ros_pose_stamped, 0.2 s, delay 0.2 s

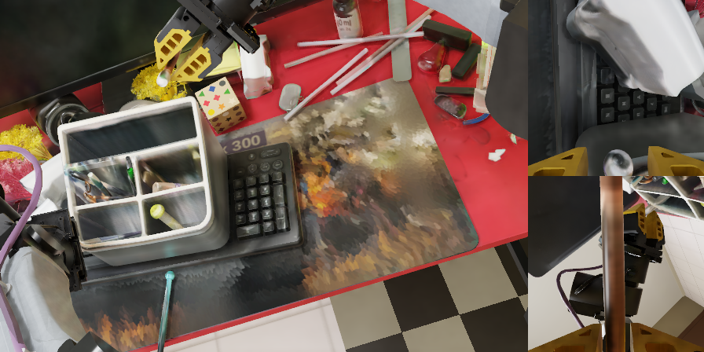R 345 172 282, -21 89 -41, -49 -46 -74, 10. L 261 406 118, 51 26 -82, 86 -10 50, 27. Camera -110 45 735, 53 11 -84, -21 -94 -26
right_pose: {position: {x: 0.3448, y: 0.1719, z: 0.2822}, orientation: {x: -0.824, y: 0.160, z: 0.225, w: 0.495}}
right_gripper: {position: 0.0099}
left_pose: {position: {x: 0.2614, y: 0.4065, z: 0.1181}, orientation: {x: 0.685, y: 0.664, z: 0.287, w: 0.088}}
left_gripper: {position: 0.0267}

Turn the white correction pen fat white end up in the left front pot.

right_gripper: {position: 0.0000}
left_pose: {position: {x: 0.2625, y: 0.4056, z: 0.1149}, orientation: {x: 0.686, y: 0.664, z: 0.284, w: 0.088}}
left_gripper: {position: 0.0187}
